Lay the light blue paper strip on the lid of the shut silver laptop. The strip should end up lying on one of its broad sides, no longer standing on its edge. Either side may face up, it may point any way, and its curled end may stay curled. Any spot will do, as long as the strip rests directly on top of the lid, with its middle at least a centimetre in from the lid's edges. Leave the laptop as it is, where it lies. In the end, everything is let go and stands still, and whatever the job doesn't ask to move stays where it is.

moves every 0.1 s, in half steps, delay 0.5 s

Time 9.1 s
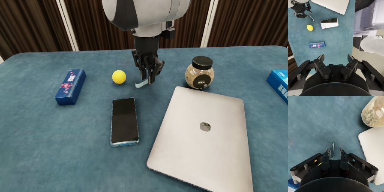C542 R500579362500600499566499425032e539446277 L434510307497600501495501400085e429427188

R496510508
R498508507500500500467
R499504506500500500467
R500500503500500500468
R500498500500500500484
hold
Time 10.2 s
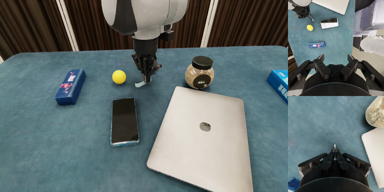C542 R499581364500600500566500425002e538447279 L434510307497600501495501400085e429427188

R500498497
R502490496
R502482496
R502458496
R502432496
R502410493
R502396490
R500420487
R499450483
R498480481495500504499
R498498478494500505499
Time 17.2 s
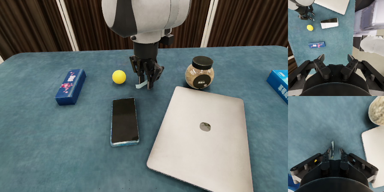C542 R498582360498600497572499431032e539447279 L434510307497600501495501400085e429427188

R504498499
R504498499
hold
hold
hold
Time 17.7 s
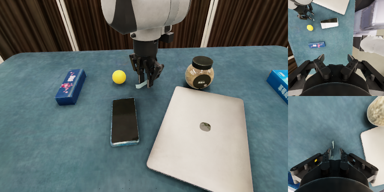C542 R498581360498600496572499431032e540446278 L434510307497600501495501400085e429427188

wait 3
R501500507502500499500
R501500514503500497500
R502500519505502496500
R502500524507504497500
R501500527507504497500
R500500526506504498500
R499502524506502498500
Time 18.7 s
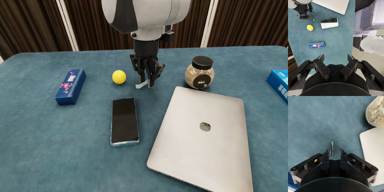C542 R499580360499600497573499431032e540446278 L434510307497600501495501400085e429427188

R498502522504502499500
R496502521
R496504521
R497504518
R496506514
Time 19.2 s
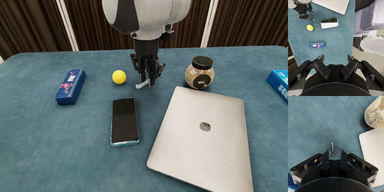C542 R499580360500600498573499431032e540446278 L434510307497600501495501400085e429427188

R493510508
R494510505
R495510504
R500506503
hold
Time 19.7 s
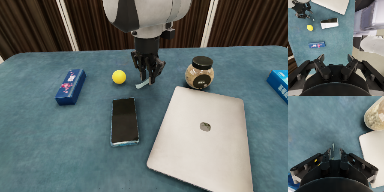C542 R500579362501600499572499431032e539446278 L434510307497600501495501400085e429427188

hold
hold
hold
hold
hold
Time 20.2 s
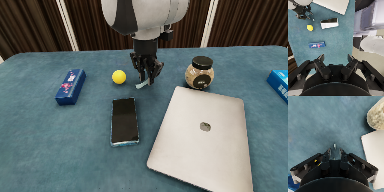C542 R499581363501600500572499430032e539447279 L434510307497600501495501400085e429427188

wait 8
R500498497500500500468
R500498497500500500468
R500498497500500500468
R500498497500500500484
hold
R499500496
R499502496
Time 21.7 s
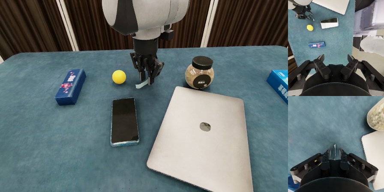C542 R499580364500600500572500430016e539447279 L434510307497600501495501400085e429427188

R499502496
hold
hold
hold
hold
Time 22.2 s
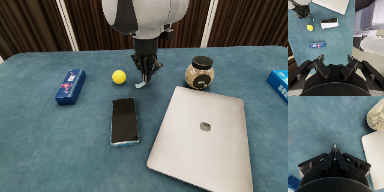C542 R499580363500600500572500430002e539447278 L434510307497600501495501400085e429427188

hold
R500494500
R500488500
R500464500
R500442500
R502418499
R503402495
R504424492
R504454489
R503484487
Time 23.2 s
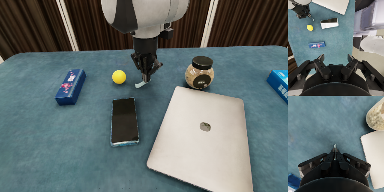C542 R499578364500600501572501431002e539445277 L434510307497600501495501400085e429427188

R500504487494502502498
R497510490494502502498
R497506493
R495502497
R494502499
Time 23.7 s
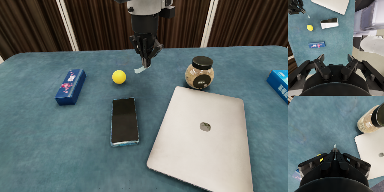C542 R499564364501600503572501431002e540440272 L434510307497600501495501400085e429427188

R495500504
R497500505
R497500505
R498500507
R498500507
